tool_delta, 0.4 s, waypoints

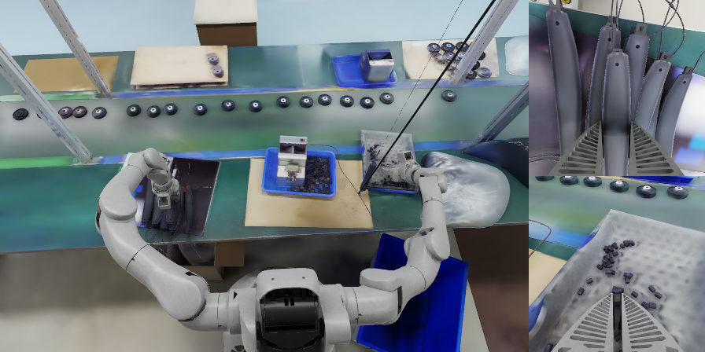R 542 1320 774, -18 78 60, 96 0 29, 9. L -441 1289 603, -14 99 9, -98 -13 -14, 40. Camera 1341, -2 87 49, 100 2 0

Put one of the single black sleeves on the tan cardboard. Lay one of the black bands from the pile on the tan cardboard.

R503500496500500500492 L498500490500500500493
